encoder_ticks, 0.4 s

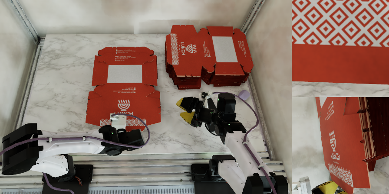R joints 3 54 21 -6 -56 56, 230 -158 153, 41 84 -36, -14 -33 -93, 80. L joints -72 80 45 -45 -31 -72, 149 93 76, 52 1 -85, 1 -100 0, 93. Camera -136 0 967, 46 -1 -89, 0 -100 2
2082,2661,2291,1975,1409,2686,80,1230,2962,2556,1538,1695,1234,93

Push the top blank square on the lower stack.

2087,2661,2309,1946,1429,2692,80,1282,2977,2560,1592,1709,1302,93
